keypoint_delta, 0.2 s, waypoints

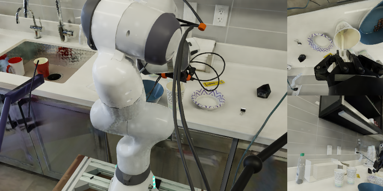R 162 655 1039, 22 88 41, -88 0 47, 35. Camera 790, 0 58 81, 100 1 0

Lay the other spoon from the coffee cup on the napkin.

R499498502506501497499501503
